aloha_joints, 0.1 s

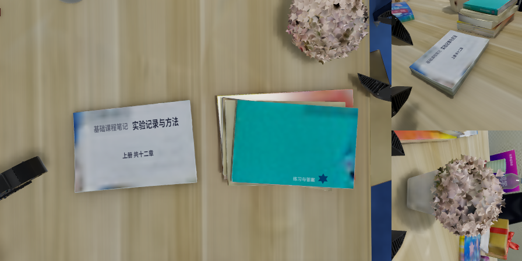R joints -23 -30 11 -68 -12 0 72, 531 -205 47, 32 88 -36, 94 -34 0, 94. L joints 32 62 32 -105 -26 -60 -43, 329 318 112, 35 -61 -71, -36 62 -70, 59. Camera 413 51 1016, -2 1 -100, 0 -100 -1
[0.551, 1.083, 0.561, -1.839, -0.457, -1.046, -0.751, 0.63, -0.400, -0.528, 0.191, -1.189, -0.207, 0.001, 1.265, 0.99]

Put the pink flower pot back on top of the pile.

[0.561, 1.086, 0.578, -1.842, -0.447, -1.053, -0.756, 0.63, -0.407, -0.514, 0.189, -1.155, -0.212, -0.025, 1.266, 1.00]
